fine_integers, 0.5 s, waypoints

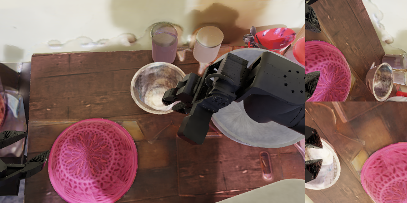R 446 -5 139, 20 37 -91, 40 81 42, 20. L 353 342 150, 59 -46 -66, -62 -78 -1, 73. Camera 148 59 819, 42 -2 -91, -5 -100 0
44573,-515,13875,6819,28796,6245,1974,35307,34153,15015,24946,-8852,11363,7313

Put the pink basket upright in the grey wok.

40917,2641,10214,1964,29567,8179,900,32570,36567,10571,22725,-12534,9708,5502
